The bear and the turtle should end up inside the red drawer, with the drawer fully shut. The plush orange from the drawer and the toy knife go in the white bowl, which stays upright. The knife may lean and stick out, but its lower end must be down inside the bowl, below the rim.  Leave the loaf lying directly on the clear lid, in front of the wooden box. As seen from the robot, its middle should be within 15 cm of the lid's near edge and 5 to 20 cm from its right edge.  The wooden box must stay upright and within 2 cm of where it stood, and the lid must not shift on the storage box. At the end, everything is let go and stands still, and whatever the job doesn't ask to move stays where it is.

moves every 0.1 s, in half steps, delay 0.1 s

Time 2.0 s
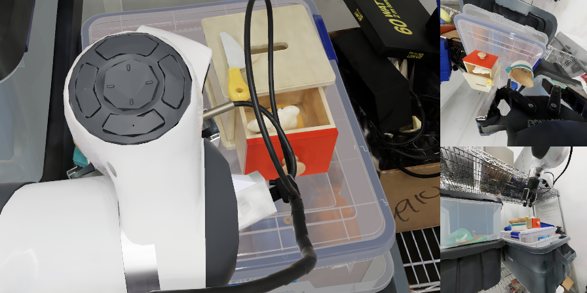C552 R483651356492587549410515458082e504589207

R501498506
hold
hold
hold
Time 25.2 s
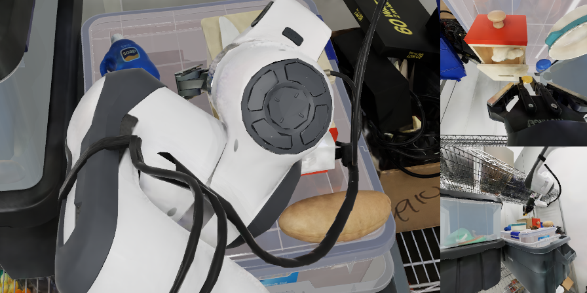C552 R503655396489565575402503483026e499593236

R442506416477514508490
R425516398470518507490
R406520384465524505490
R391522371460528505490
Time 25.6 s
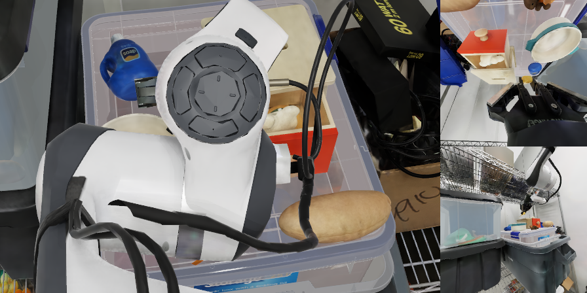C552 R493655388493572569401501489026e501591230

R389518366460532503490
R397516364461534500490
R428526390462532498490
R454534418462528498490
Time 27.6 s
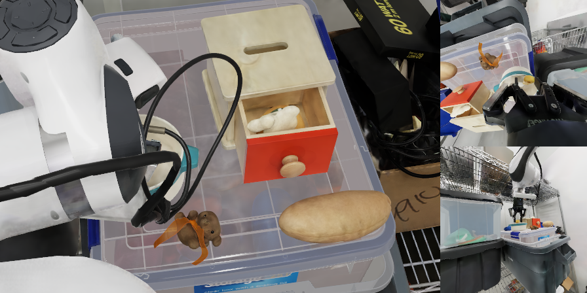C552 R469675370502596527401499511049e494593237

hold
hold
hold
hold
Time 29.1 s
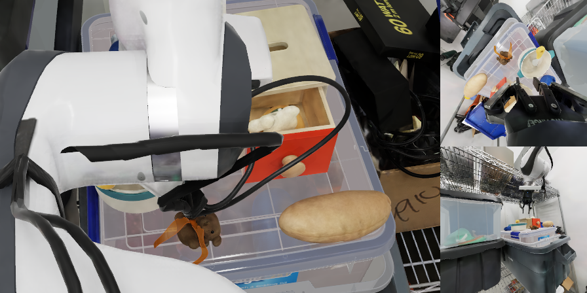C552 R493658371497595531424478561042e500591231

R624490551507592530500
R620504558505568522500
R594516556506542513500
R570522552505524506500
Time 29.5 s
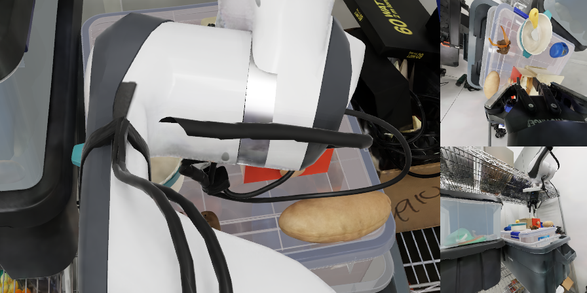C552 R512655375497594534460468586039e502592233

R537518543503514503500
R516512535504510500500
R506504528504506500500
R504502524505506502500
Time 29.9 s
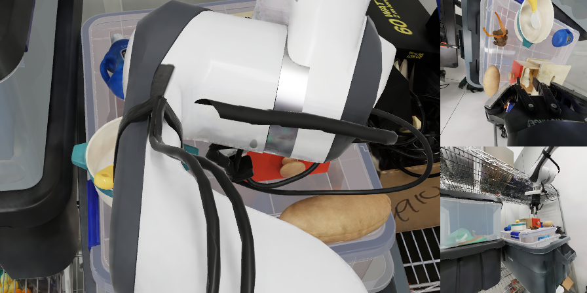C552 R518658378498594533466468588039e502593237

R505502520505506502500
R506502519505506502500
R506504517504506500500
R503504512
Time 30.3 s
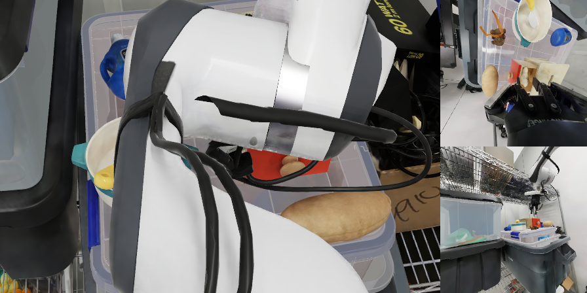C552 R518657379497594535467466588039e502593238

R499502507
R497500503
hold
hold
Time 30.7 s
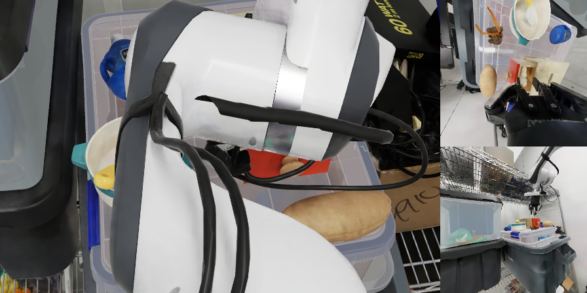C552 R518658381498593536468465588039e502593239

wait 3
R497512499
R495522502498502501500
R494534507
R495542509
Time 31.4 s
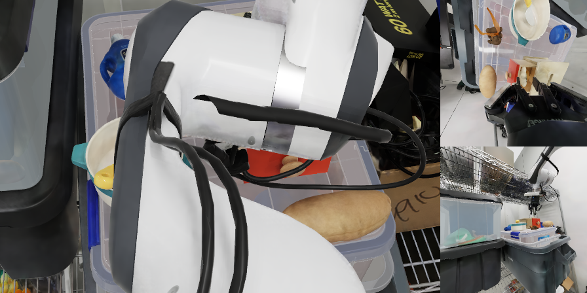C552 R518659381498593536469466589039e502594239

R496542511
R497540508
R497528503
R498516501
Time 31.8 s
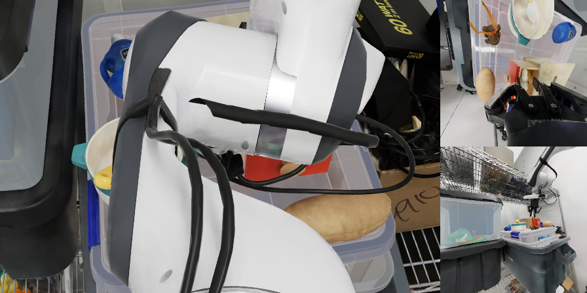C552 R518664383499594535469466589039e501595242

R498508496501498502461
R498504495501498502461
R498504495501498502464
R498504495501498502475
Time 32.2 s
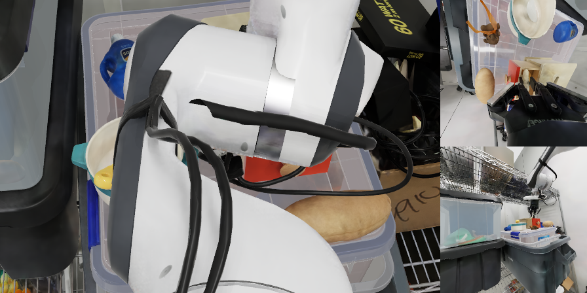C552 R518665384499594535470466589020e501595243

R498504495501498502485
R498502495501498502486
R498502495500498500486
R497502493500498500486
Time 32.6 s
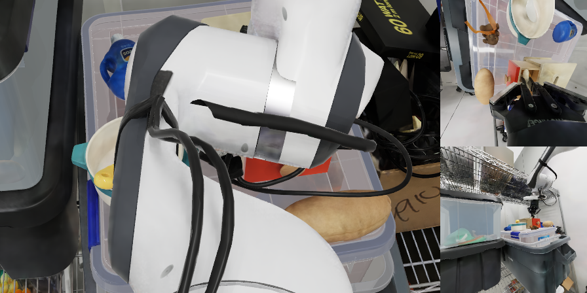C552 R518665384498593536470466589014e501595242

R497502493
R499502492
R499502494
R498500495
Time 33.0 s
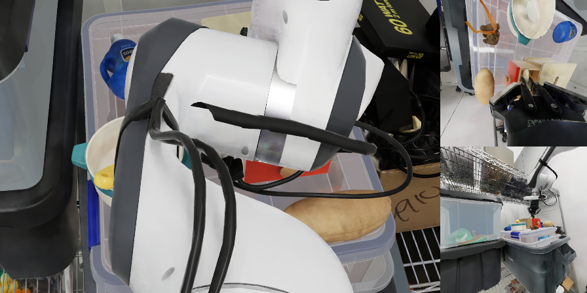C552 R518665384498593536470465589014e501595242

hold
hold
hold
R500484500501492497490
R500466500504484494490
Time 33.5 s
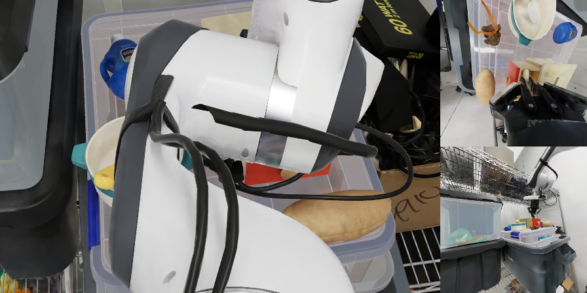C552 R517665383498593536469465589014e501594241

R501438506506472489490
R505414511509464485490
R508420523514446474490
R514436531518430463490
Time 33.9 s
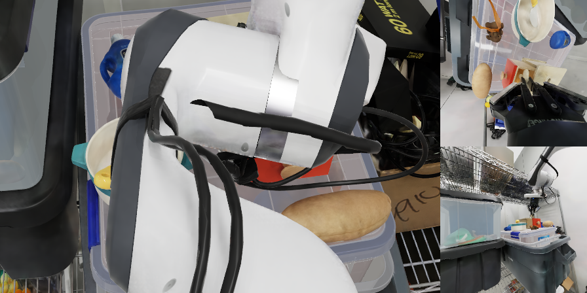C552 R516659384497592540455463581014e501594240

R518462545523418454490
R522478558528410450490
R523488566531408447490
R523494571532406448490
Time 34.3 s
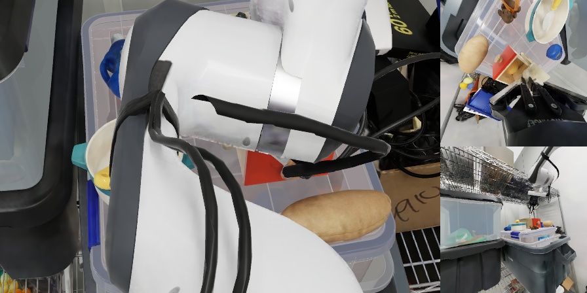C552 R517652388497587549419469550014e502594239

R522498573532406448490
R522498573532408448490
R519502571527424457490
R516502570522440466490
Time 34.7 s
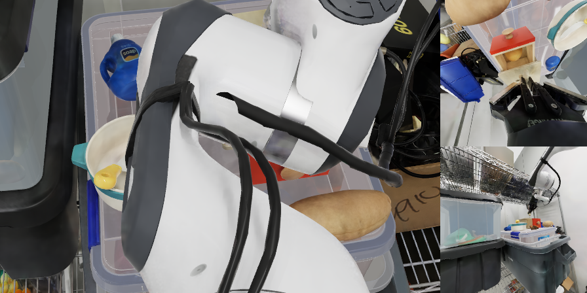C552 R519652396490580559401487501014e502595242

R509508573514464478490
R505514579509482487490
R502516578507492492490
R501518574506498495490
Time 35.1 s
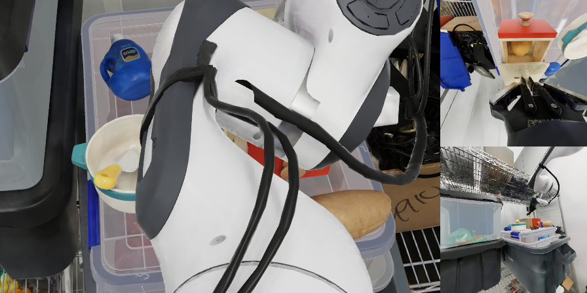C552 R519655401486578561402497481014e503597246

R506510561505500496490
R509502549
R510500537504500498540
R510500531504500498540
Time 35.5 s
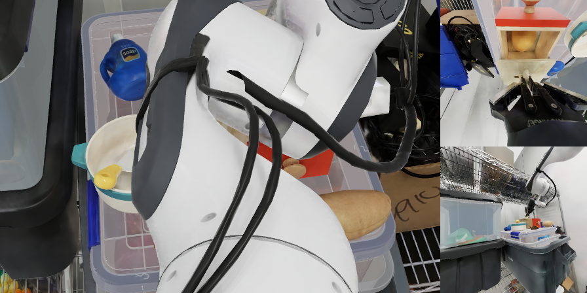C552 R518657406487577562402499480014e502599251

R511500528504500498540
R508496527504500498531
R507494525504500498521
R505494520502500499512
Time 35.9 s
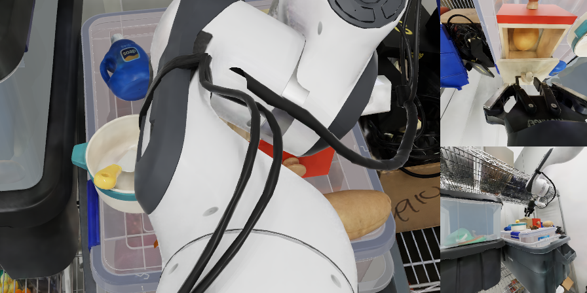C552 R519657408487577562402499480049e502600252

R503496512
R500496504
hold
R498498495
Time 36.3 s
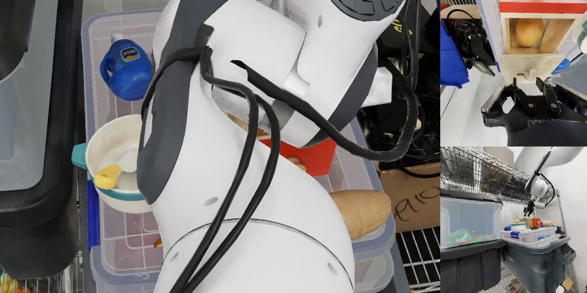C552 R520657411488576563402500481056e502601255

R498500495
R499502494
R499502492
R499502492
R499502492
R499502492
R499502492
R499502492
R499500494
R499500494
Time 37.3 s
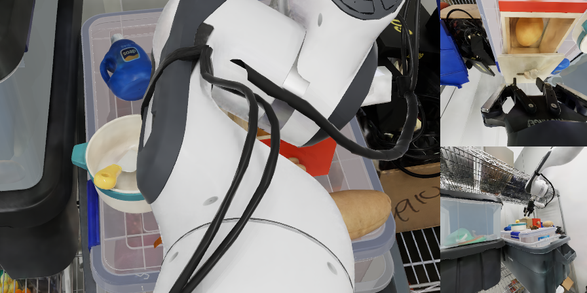C552 R519657411487577563402500480056e502601255

R499500494
R498498496
R501482482
R504468470
R510482434486502498500
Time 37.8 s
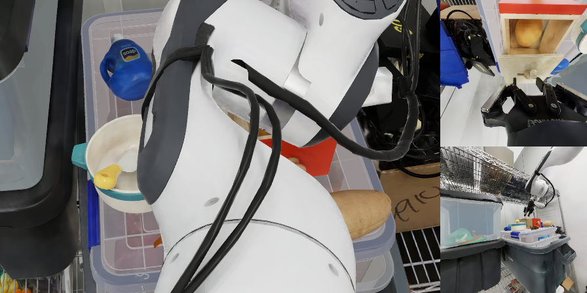C552 R519656410487577563402500480056e502601254

R515502401472504495500
R521532387459508492500
R521552387454510490500
R515574421463510490500
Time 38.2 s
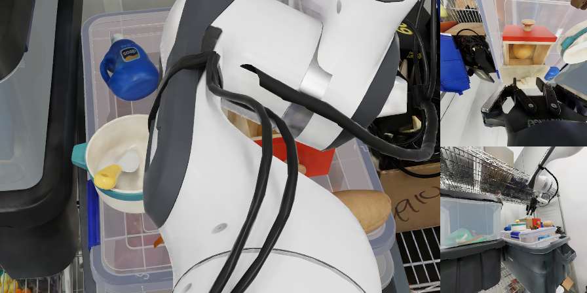C552 R521656397487584552402497479056e503597248

R510588454472510491500
R511586471481508491500
R513578475485508491500
R518550468491508491500
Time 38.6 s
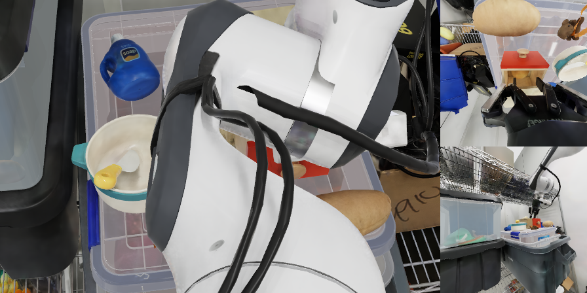C552 R521668388488591539402495480056e503596246

R523526459496508491500
R522508457500508491500
R521498455503508492500
R516494468503508492500
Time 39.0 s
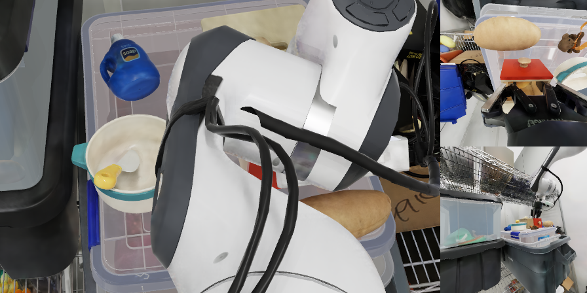C552 R522673382489593535402495481056e503596244

R514496483504508494500
R511498495503506492500
R512502501503506492500
R512504503503506492500
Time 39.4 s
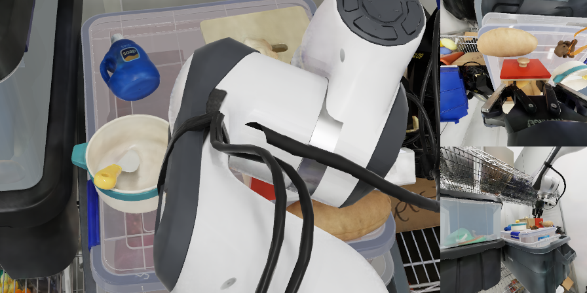C552 R522672378488593536402495481056e504594240

R512504503503506492500
R509504511497506493500
R506504519489504494500
R503504527480504496500
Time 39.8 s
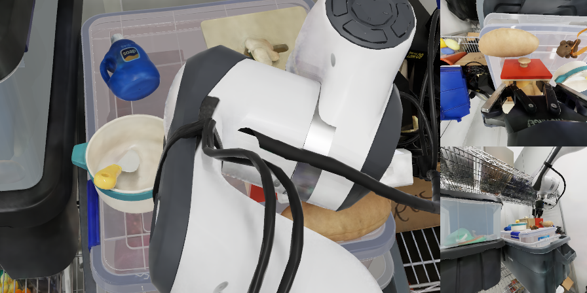C552 R523672378492593536402498482056e504594240

R502506534473502494500
R504506538466502493500
R505506540461500491500
R507504539458500490500
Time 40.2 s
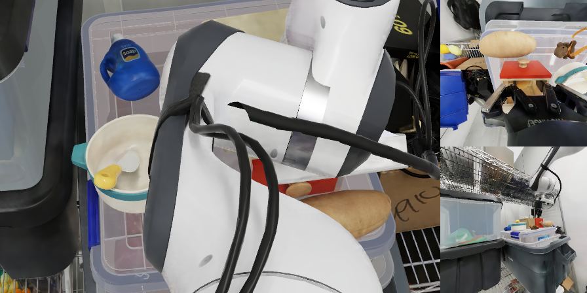C552 R522673378493597525401497483056e503597246

R507504541458500490500
R509504540465500491500
R510506537471500493500
R510506533480500494500
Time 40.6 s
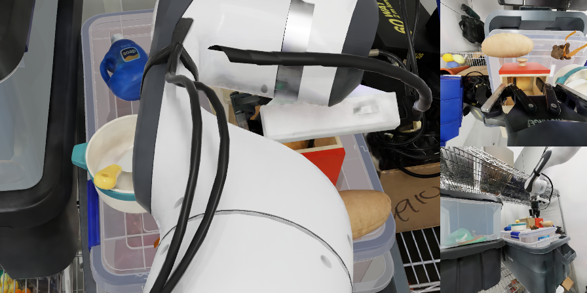C552 R522673380497600506401498483056e501603257

R511504528488500497500
R506502524495500498500
R506500517
R504498514
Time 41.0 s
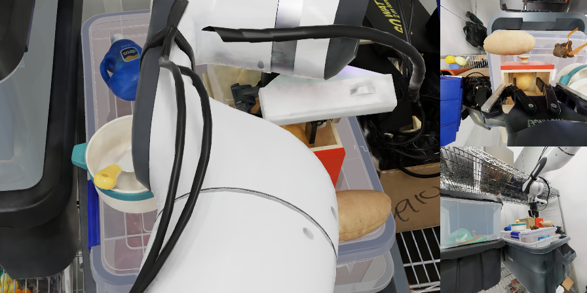C552 R523674382499600501401499483056e501608264

R503498512
R502498514
R498494516
R496490515
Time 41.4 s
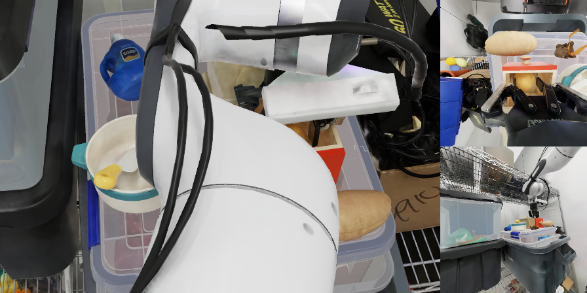C552 R524675382499600499401499484056e502609265

R493488510
R494490505
R494494501
R495500498
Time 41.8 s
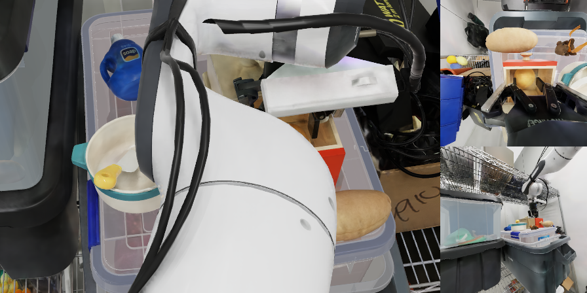C552 R524674384499600500401499483056e502611267

R497502497
R497502497
R497502497
R497502497
R497502497
R497502497
R498502496
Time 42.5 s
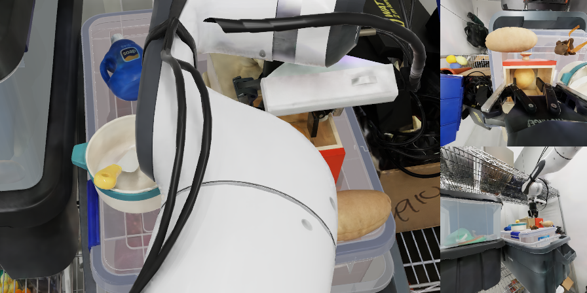C552 R523674384499600500401499483056e502611267

hold
hold
hold
hold
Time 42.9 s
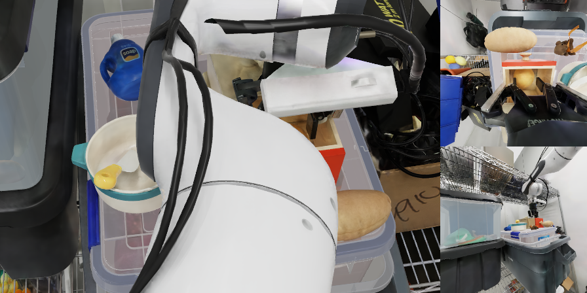C552 R523674384499600500401498484056e502611267

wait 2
R501504497
R502512495
R501520497
R503526501
R502526504
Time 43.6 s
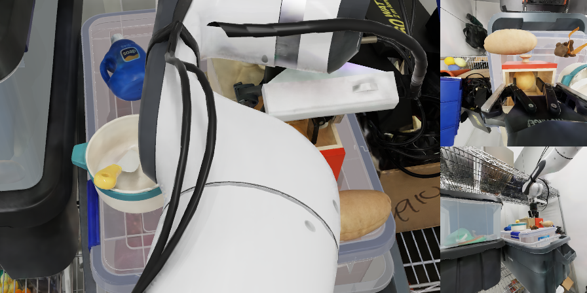C552 R524676382498600499401498484056e502610266

R502526504
R500516504
R498510505
R500510504502498499460
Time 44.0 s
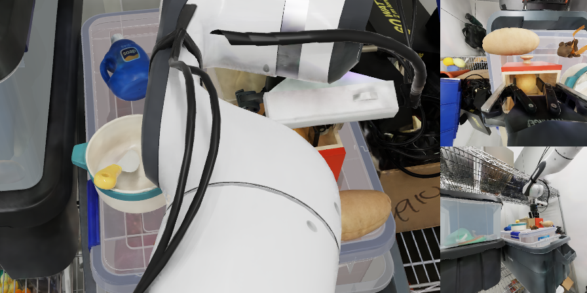C552 R524678382498600499401498484056e502610266

R500508504501498497460
R501508506501498497460
R502510505501498497460
R502508505501498497460
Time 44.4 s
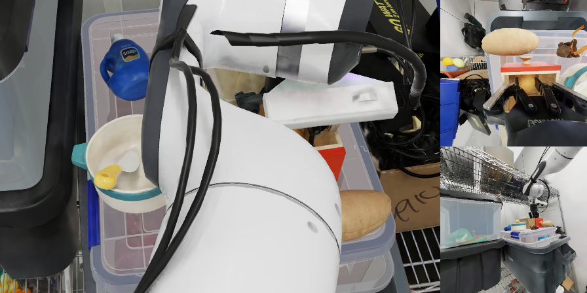C552 R524678382497600499401497484046e502610266

R502510505501498497460
R502510504
R501510502
R502510499
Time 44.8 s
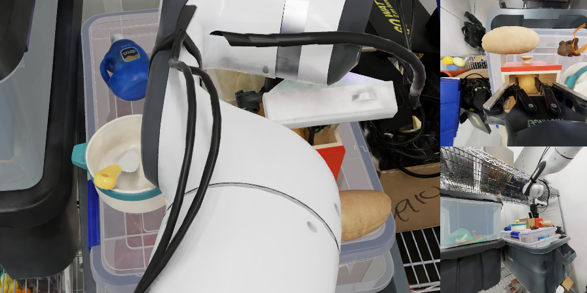C552 R524678383498600500401498484046e502610265

R501510497
R501510497
R501510497
R501510497
R501510497
R501510497
R500496496
R500482496
R499478494504498500490
R499476492513498501490
R500474491521498502490
R500472485524498505490
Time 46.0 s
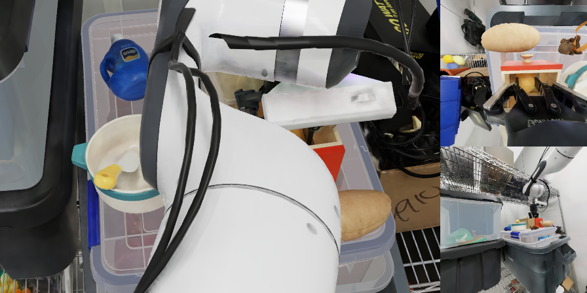C552 R524678384498600504401499484045e502608264

R501472478527498506490
R501472473527498506490
R498472472527498507490
R497472473527496507490
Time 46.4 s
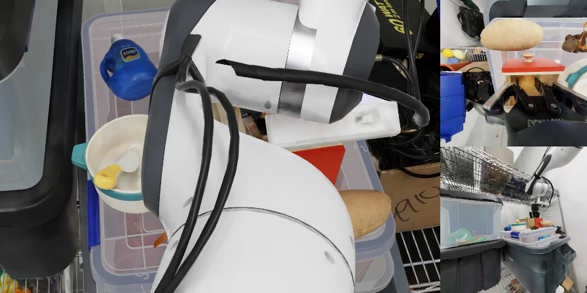C552 R524677384497599517401500485045e502602256

R494472476528496509490
R493472479530496508490
R494450481526498508490
R494426481520498506490
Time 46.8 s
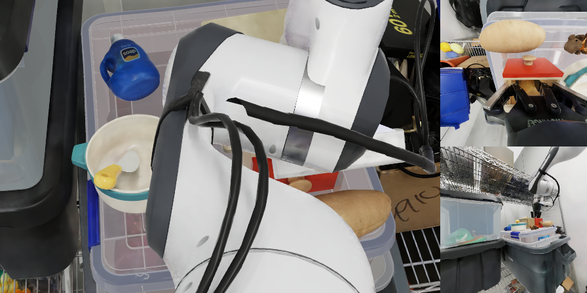C552 R525676383496595530401500485045e503597247

R493400485516496506490
R494382492513496505490
R486380493511496506490
R474384492507496506490
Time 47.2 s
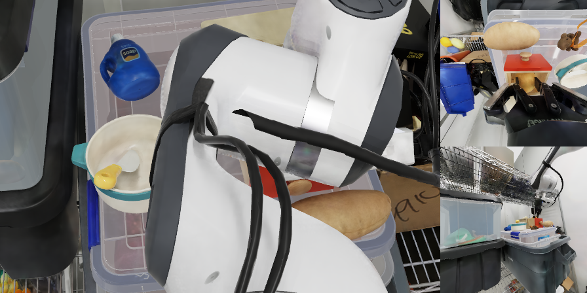C552 R524665381494592538401500485045e503594240

R431416489
R392444489
R361468488
R351482486493502499490
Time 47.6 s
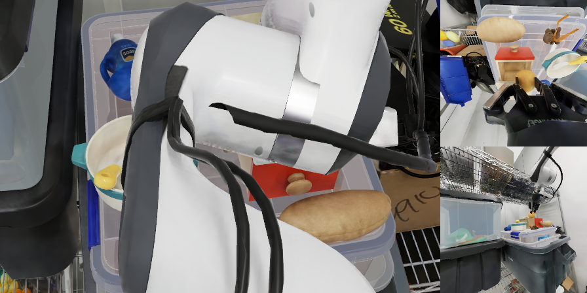C552 R513656381491591541402498482045e503593236

R356492482494504496490
R365496482494504496490
R390528484494504496490
R413558487492506497490
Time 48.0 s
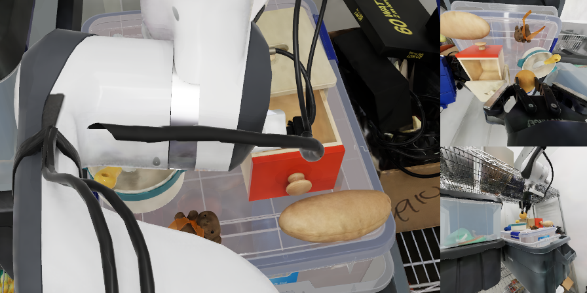C552 R488658379491592538402498481045e499592235

R455580494494506496490
R486588504497506497490
R508570512500506496490
R515548513501506497490
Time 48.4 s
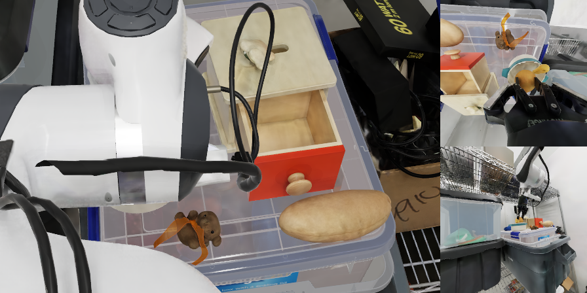C552 R478671376491594534402497481044e497593236

R513518514
R512496512
R511484515502504499520
R511480515502504499520
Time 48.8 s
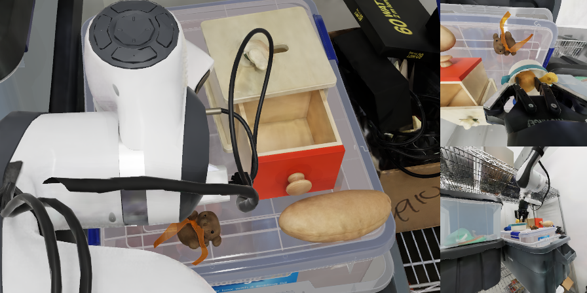C552 R478678376492594534402498482044e496593238

R511478515502504499520
R511478515502504499512
R510480513
R509486511
